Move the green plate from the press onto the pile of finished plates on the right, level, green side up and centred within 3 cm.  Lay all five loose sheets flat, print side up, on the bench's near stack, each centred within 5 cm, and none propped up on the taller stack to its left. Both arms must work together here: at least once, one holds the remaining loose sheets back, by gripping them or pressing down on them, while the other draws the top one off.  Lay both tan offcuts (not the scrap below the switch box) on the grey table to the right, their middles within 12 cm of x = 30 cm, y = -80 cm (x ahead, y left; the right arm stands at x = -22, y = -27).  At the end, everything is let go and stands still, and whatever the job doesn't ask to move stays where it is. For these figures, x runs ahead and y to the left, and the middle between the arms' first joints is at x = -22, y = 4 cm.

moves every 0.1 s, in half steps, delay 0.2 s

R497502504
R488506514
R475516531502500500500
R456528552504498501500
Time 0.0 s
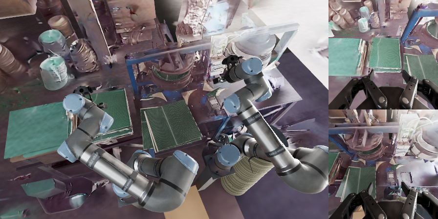C558 R584709427488587548596499526088 L403714380489589545596499526088

R439542572
R421556590506498499500
R402570603508496499500
R387586615508496499500
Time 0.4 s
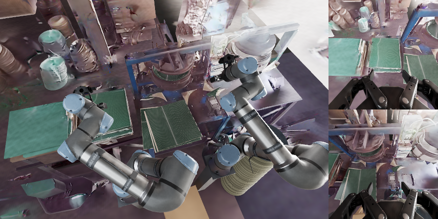C558 R578712434487586550596499527088 L403714380489589545596499526088

R372604619510496501500
R359620621510496501500
R352636616512496502500
R347652610512494502500
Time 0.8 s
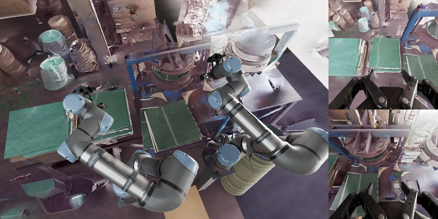C558 R564722448486584553596498528088 L403714380489589545596499526088

R345664597514494502500
R345676583514494502500
R349684567514494504500
R355690550514494504500
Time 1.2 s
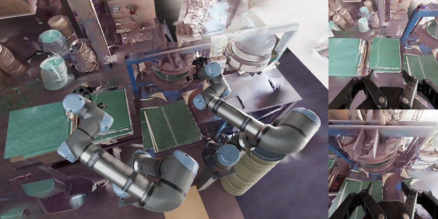C558 R543743463484580557595497531088 L403714380489589545596499526088

R364692533513494506500
R376692517513494506500
R389688500513496506500
R403682488513496506500
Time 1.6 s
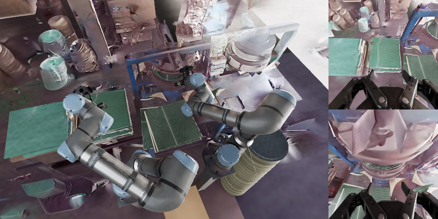C558 R528763468481577561594497533088 L403714380489589545596499526088

R419674476513496506500
R432662466511496506500
R445650460511496506500
R458634456509496507500
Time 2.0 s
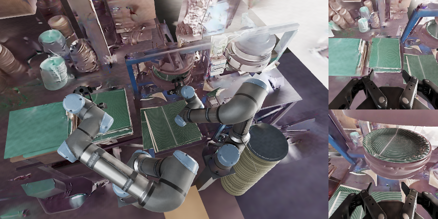C558 R516787466478572565594498534088 L403714380489589545596499526088

R470620455509496507500
R478604454507496505500
R486588458507496505500
R491572462505496505500
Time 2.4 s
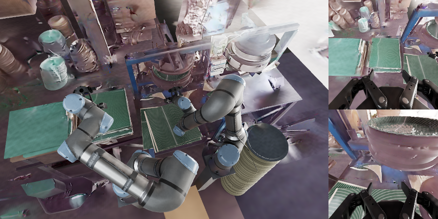C558 R511800461475570567593499536088 L403714380489589545596499526088

R496556469506498503500
R497540477
R500526486
R499516492
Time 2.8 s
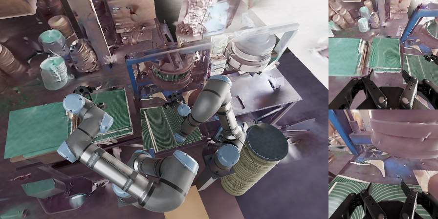C558 R510808457473567569593500537088 L403714380489589545596499526088

R501508496
R500506498
R500504498
hold
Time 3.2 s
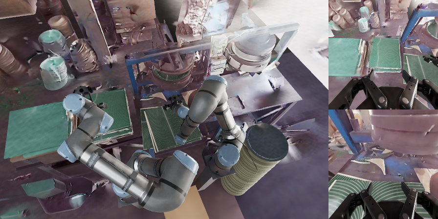C558 R510810456473567569593500537088 L403714380489589545596499526088

hold
hold
hold
hold
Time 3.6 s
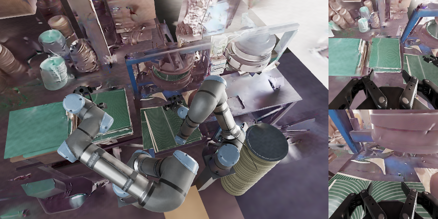C558 R510810456473567569593500537088 L403714380489589545596499526088

R497502510500496500495
R491504519500492500495
R486508528500488500489
R481510536500486502489
R478510539500486502487
R478512541500484502488
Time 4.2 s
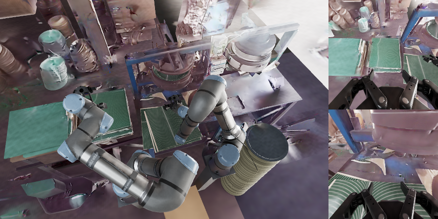C558 R509811459470567568591500541081 L403714380489589545596499526088

R478512541500484500486
R478512541500484500487
R478512541500484500486
R478510541500484500487
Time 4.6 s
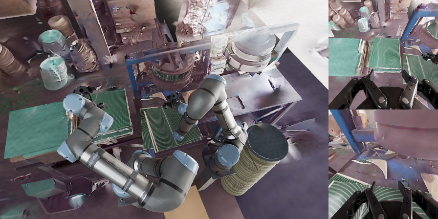C558 R506813463466567566589500546071 L403714380489589545596499526088

R481508534500488500492
R484508530500488500488
R484508528500488500492
R486508526500490500494
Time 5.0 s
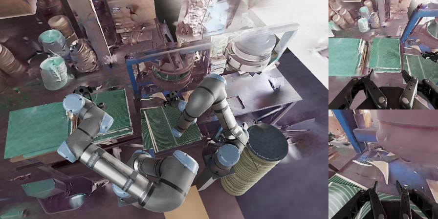C558 R504814467462567564586500551058 L403714380489589545596499526088

R486508526500490500488
R486508526500490500492
R488508525500492500494
R489506523500492500494
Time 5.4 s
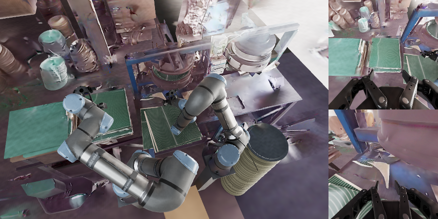C558 R502815470459567562584500555052 L403714380489589545596499526088

R491506519500494500500
R492508517
R492508515
R492508513
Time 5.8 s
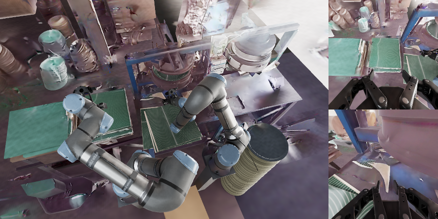C558 R501816473457567561582500558046 L403714380489589545596499526088

R492508511500498500500
R494508511
R495508509
R497506510
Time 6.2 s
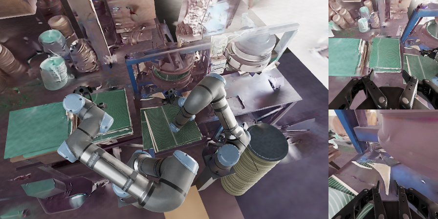C558 R500817474457567560581500558046 L403714380489589545596499526088

R497506508
R497504508
R497506506
R497506506
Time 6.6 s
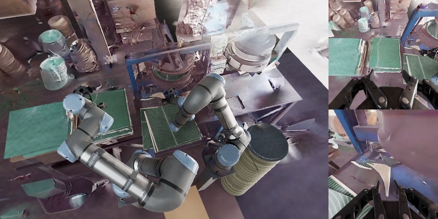C558 R499818475457567560581500558046 L403714380489589545596499526088

R497506506
R497504506
R497504508
R497504506
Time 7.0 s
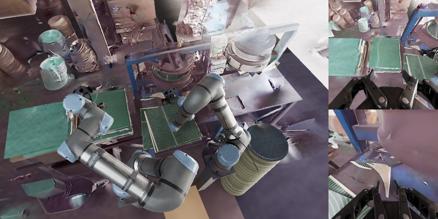C558 R499818475457567560581500558046 L403714380489589545596499526088

R497504506
R497506504
R500506502
R500504502
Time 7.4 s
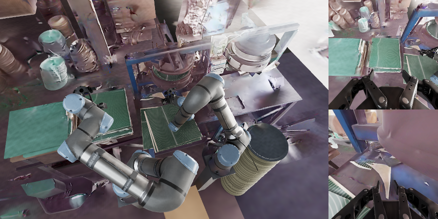C558 R499819476457567560581500558046 L403714380489589545596499526088

hold
hold
hold
hold
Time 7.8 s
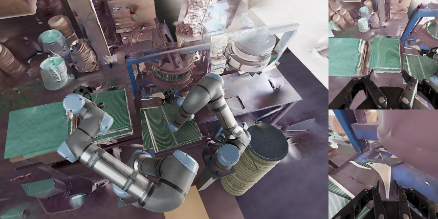C558 R499820476457567560581500558046 L403714380489589545596499526088

hold
hold
hold
R500502500
R500504500
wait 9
R500502500
hold
hold
hold
hold
hold
hold
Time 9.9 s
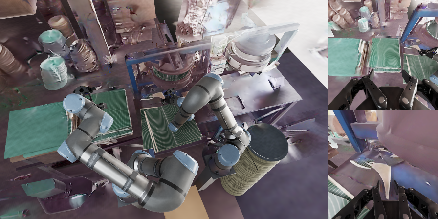C558 R499821476457567560581500558046 L403714380489589545596499526088

hold
hold
R500502500
R500504500
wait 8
R500500502
R499498504500498500500
R499496504500498500460
R499496504500498500460
R500496502500498500460
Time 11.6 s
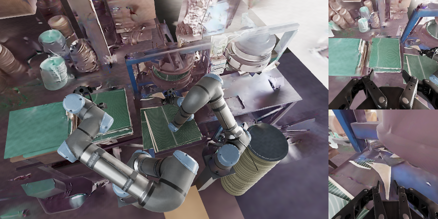C558 R498821476456567560581500559046 L403714380489589545596499526088

R500496502
R500498500500500500467
R500498500500500500480
R510484485500500500480
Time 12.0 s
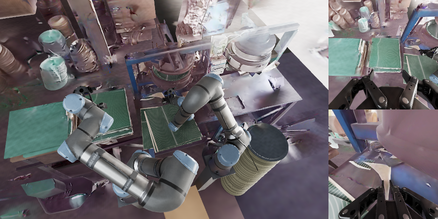C558 R498820477456567560581500559020 L403714380489589545596499526088

R520470473500500500480
R542444443
R558418419
R582402409
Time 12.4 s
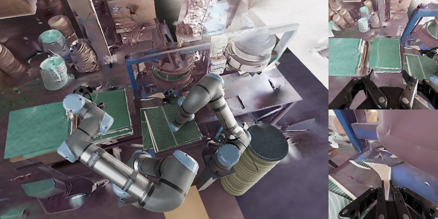C558 R500819475456567560581500559020 L403714380489589545596499526088

R600392405500502500490
R619390414500504500490
R596414437
R607416446498506500490
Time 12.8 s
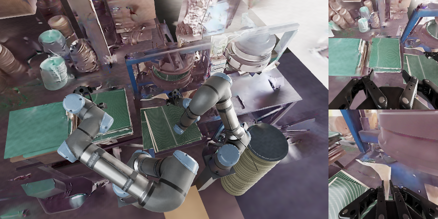C558 R510807464456567560581500559020 L403714380489589545596499526088

R616416452498508498490
R630408452498508498490
R643400450498510498490
R611422459498508500490
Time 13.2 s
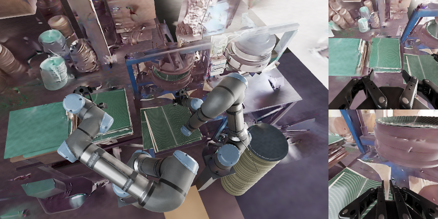C558 R525796457459568561583500556020 L403714380489589545596499526088

R615420458498508500490
R617420456498508500490
R630412454498508500490
R619418456500506500490
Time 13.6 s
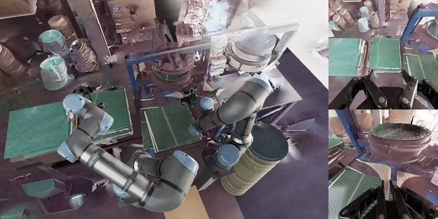C558 R540786452461569561585500553020 L403714380489589545596499526088

R604428462500506500490
R573450472
R547468482
R526482490
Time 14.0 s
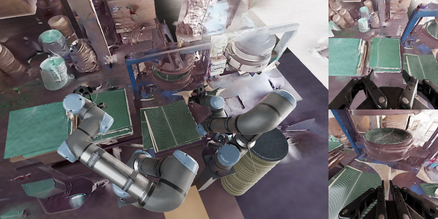C558 R552777447463569562586500551020 L403714380489589545596499526088

R513490494
R507494497
R504496499
hold
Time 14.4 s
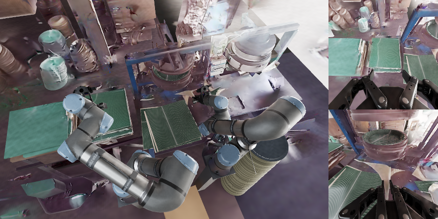C558 R555776447463569562586500551020 L403714380489589545596499526088

hold
hold
hold
hold
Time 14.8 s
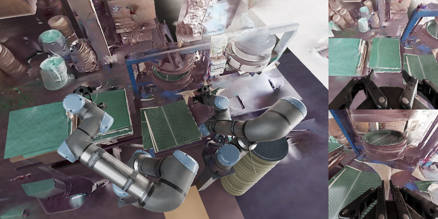C558 R555775446463569562586500551020 L403714380489589545596499526088

R501502504498500498490
R510506518497498495490
R525512538495498491490
R543520565494496487490
R570532591490496484490
R598542617486494482490
R634552636482492481490
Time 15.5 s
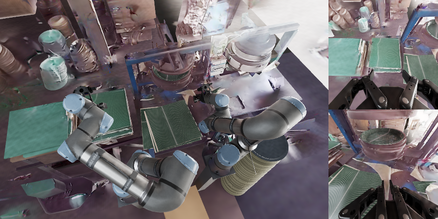C558 R560777453466572560585497552020 L403714380489589545596499526088

R673562650482492483490
R716572656482490487490
R679558620485492492490
R712566615486492496490
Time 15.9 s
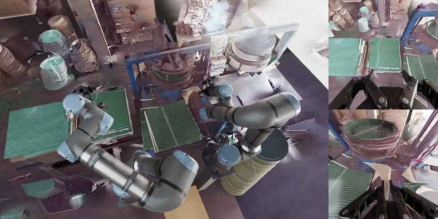C558 R575783468469578555584495555020 L403714380489589545596499526088

R748572606488492502490
R705560580492494503490
R748568572493494507490
R687552547497496506490
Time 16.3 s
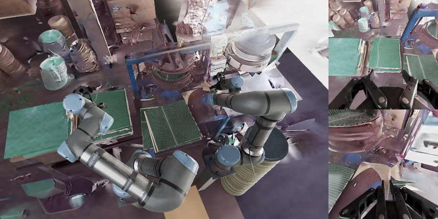C558 R601791482469581549582497558020 L403714380489589545596499526088

R737562540499498508490
R781572524502498512490
R736560515503500510490
R774568494508500513490
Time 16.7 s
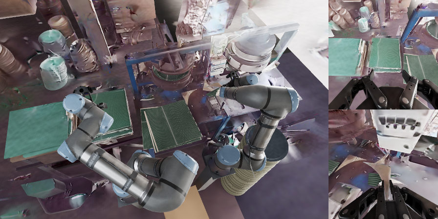C558 R628797488466581547581500559020 L403714380489589545596499526088

R701550490507500509490
R736558471510502512490
R762562450514504512490
R715552454513504510490
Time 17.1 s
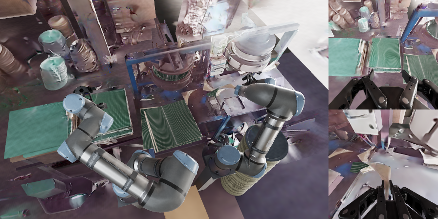C558 R657804488462578550581502559020 L403714380489589545596499526088

R729556436517504510490
R723554423517506508490
R718554414519506509490
R694548416517508506490
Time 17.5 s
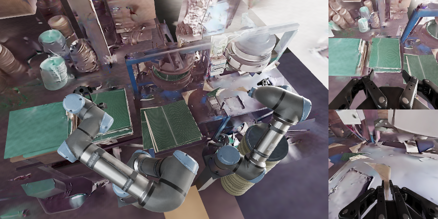C558 R689811481459572556582502558020 L403714380489589545596499526088

R647538430513506506490
R598526453510504503490
R557518472506502503490
R528512486
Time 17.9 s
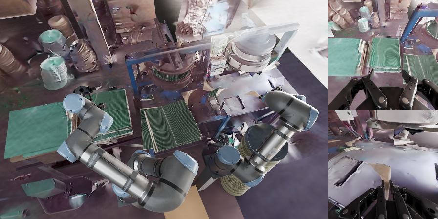C558 R707815473459568561583500556020 L403714380489589545596499526088

R513508494
R507508497
R502506498
R500506498
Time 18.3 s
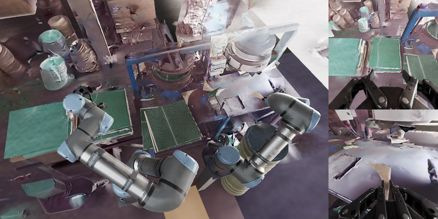C558 R711816471459567562583500556020 L403714380489589545596499526088

hold
hold
hold
hold
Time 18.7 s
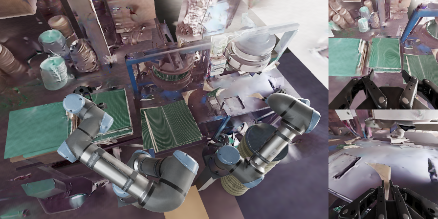C558 R711817471459567562583500556020 L403714380489589545596499526088

R500506502
R500512502
R500516502
R500520500
R500514502500500500517
R500510502500500500517
